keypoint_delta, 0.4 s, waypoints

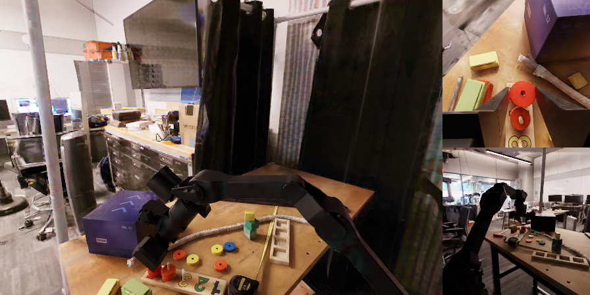R -176 394 471, -57 81 16, 27 0 96, 33. Camera 480, 0 25 97, 100 1 0

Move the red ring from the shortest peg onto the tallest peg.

R499503499501499505499499496
